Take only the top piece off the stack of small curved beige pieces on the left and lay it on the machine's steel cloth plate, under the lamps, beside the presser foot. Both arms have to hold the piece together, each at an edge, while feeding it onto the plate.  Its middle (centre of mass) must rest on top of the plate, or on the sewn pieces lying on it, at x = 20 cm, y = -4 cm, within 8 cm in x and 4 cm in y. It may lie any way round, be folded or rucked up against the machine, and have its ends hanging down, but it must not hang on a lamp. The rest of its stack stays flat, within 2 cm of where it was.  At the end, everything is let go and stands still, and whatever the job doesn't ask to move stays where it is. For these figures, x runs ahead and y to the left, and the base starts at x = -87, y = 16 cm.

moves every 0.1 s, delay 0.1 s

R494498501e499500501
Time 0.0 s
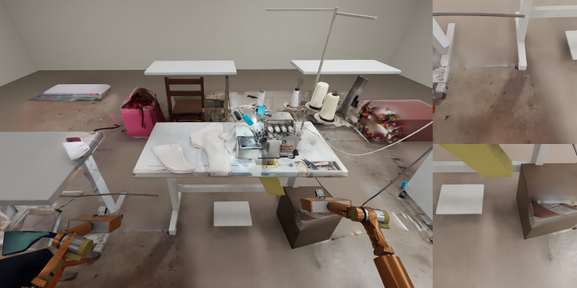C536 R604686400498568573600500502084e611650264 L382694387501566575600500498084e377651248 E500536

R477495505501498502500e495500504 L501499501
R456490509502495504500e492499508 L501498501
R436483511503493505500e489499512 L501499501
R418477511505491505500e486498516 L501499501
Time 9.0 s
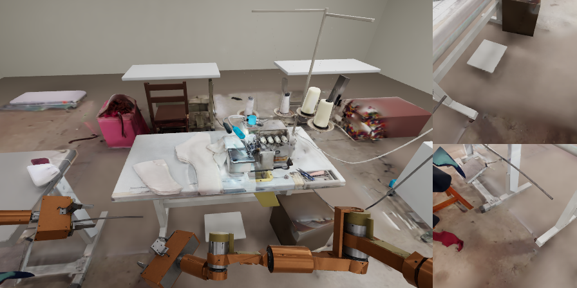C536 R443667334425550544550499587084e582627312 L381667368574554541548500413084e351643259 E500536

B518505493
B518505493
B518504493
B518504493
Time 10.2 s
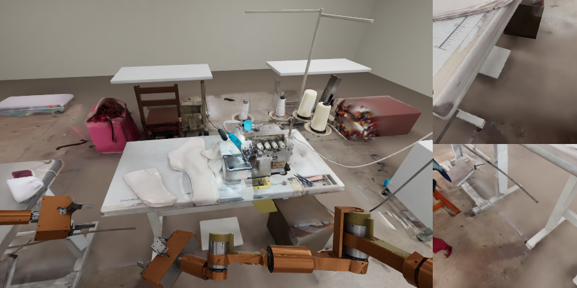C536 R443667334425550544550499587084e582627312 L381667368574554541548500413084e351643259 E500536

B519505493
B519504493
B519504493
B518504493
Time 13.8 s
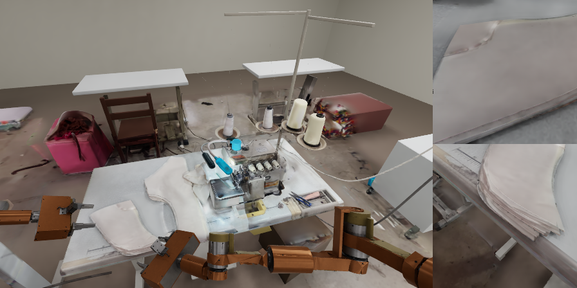C536 R443667334425550544550499587084e582627312 L381667368574554541548500413084e351643259 E500536

B519504493
B519504493
B519504493
B519504493
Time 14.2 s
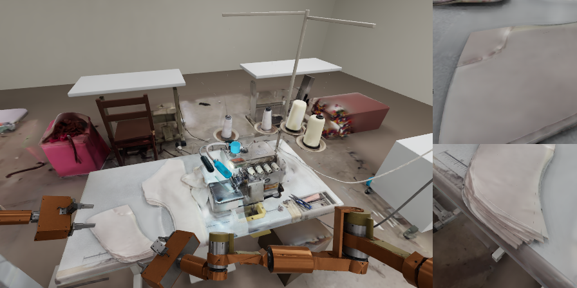C536 R443667334425550544550499587084e582627312 L381667368574554541548500413084e351643259 E500536

B518504493
B518503493
B518503493
B518503493
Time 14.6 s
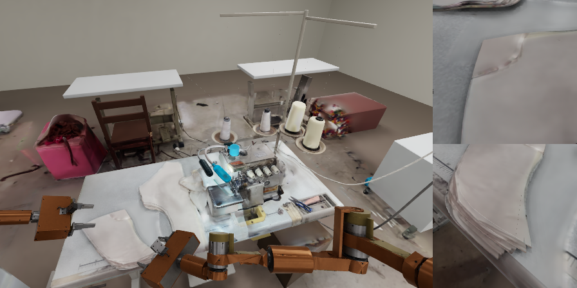C536 R443667334425550544550499587084e581627312 L381667368574554541548500413084e351643258 E500536

B514502495
B509501497
hold
hold
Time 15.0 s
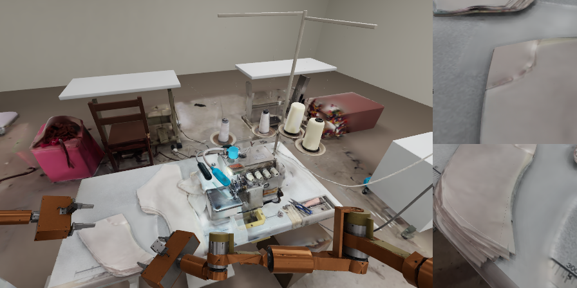C536 R443667334425550544550499587084e581627312 L381667368574554541548500413084e351643258 E500536

hold
hold
R498500501500500500460 L501501502500500500460
R497502502500501500460 L501502503500500500460
R497502502500500500469e498513484 L501502503500500500470
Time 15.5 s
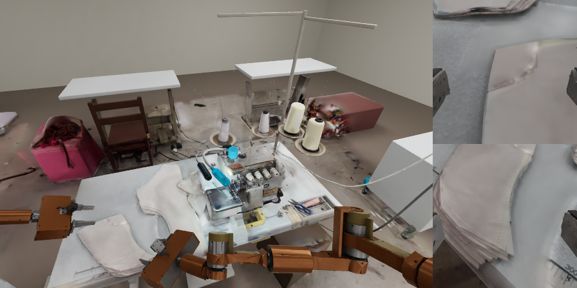C536 R442667335425550544550499586057e581627312 L382667368574554541548500412057e351643259 E500536

R496502502500500500485e499516480 L502502503500500500486
R497504502499501500494 L502502503500500500494
R497503502 L502502503
R497502503e497511483 L501502503
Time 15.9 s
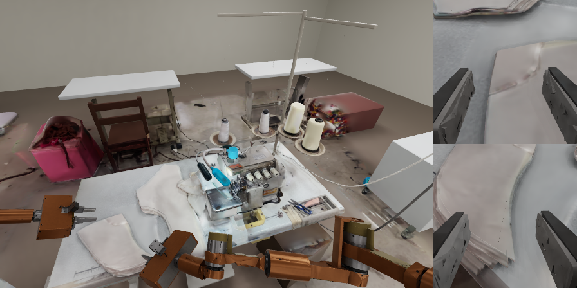C536 R441668336426550544551499586035e580631306 L382667369574553541548500412037e351643260 E500536

R497502503e497515478 L502503503
R497504500 L502503503
R498503500 L501501502
R497501502e497507487 L501501502
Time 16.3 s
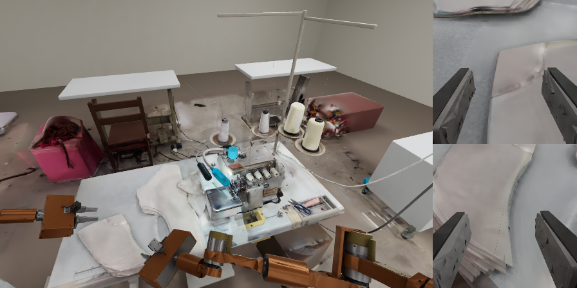C536 R440669337426550544550499586035e579635301 L383668370574553541548500412036e352643261 E500536

R497503502e496508484 L502502502
R497505500 L501503503
R497503502 L501503503
R497502502 L502503503
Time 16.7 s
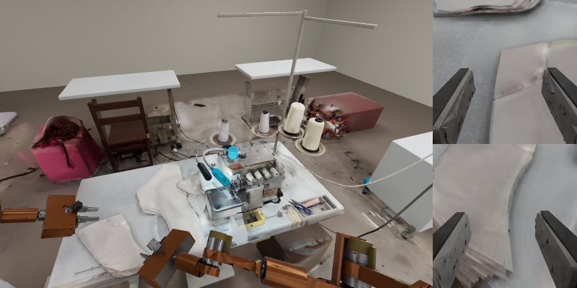C536 R439670338426551544551499586035e577636297 L383669371574553541548500412036e352643262 E500536

R497502503e496503493 L502503503
R497503503e495503491 L502503503
R497503501 L501502502
R497503501 L501503502
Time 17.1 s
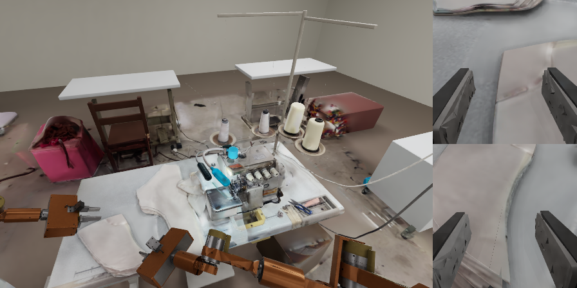C536 R437671339426550544551499586035e576637296 L384671373574553541548500412036e353643263 E500536

R497503502 L502503503
R497504502 L502503503
R497503502 L501503503
R497503502 L501503502
